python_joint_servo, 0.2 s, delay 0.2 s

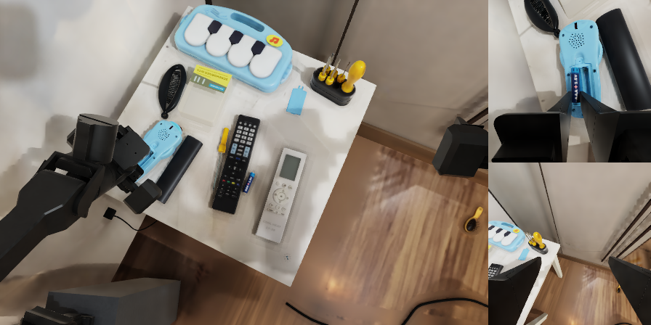R joints -1 69 74 -44 1 0, 352 -318 300, 78 -3 -62, -3 -100 1, 86. L joints -13 87 45 -20 -4 33, 335 244 57, 48 -4 -88, -63 -71 -31, 8. Camera 154 0 762, 26 2 -96, 8 -100 0
right.servo_j([-0.015, 1.207, 1.300, -0.766, 0.010, 0.005])
right.gripper.move(0.086)
left.servo_j([-0.229, 1.511, 0.792, -0.358, -0.070, 0.576])
left.gripper.move(0.008)

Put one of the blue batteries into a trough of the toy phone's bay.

left.servo_j([-0.239, 1.560, 0.776, -0.311, -0.075, 0.557])
left.gripper.move(0.006)
